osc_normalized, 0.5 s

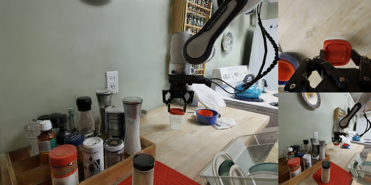R 480 150 86, 0 0 -100, 69 73 0, 68. Camera 61 764 325, 73 -65 -21, -67 -74 1

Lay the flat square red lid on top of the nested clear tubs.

[-0.002, 0.000, 0.000, 0.011, -0.002, 0.013, -1.00]
